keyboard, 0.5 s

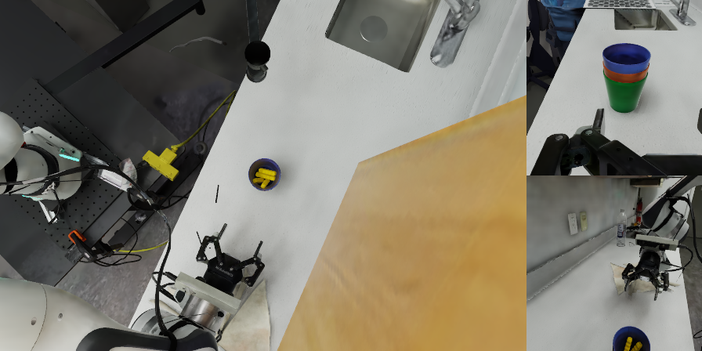R -47 845 -73, 42 33 85, 90 -3 -43, 88. Camera 966, 0 100 7, 100 0 0

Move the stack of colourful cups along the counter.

> d18 f11 w43 q2 j1 x1
